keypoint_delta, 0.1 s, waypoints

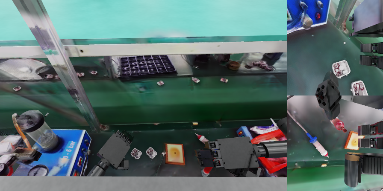R 291 598 174, 5 99 16, 89 3 -46, 58, tips -59 -58 142, -74 -124 140, -50 -143 139, -6 -90 64. L -125 690 249, -22 97 8, 9 -6 99, 71, tips -58 71 136, -71 150 129, -49 176 130, -11 105 32. Base. Camera 755, 0 75 66, 100 0 0

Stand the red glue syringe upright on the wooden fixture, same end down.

R500481500496499502504499498r500500500 L501500501499499503498499494t500501499i501499500m500499500 B500500500
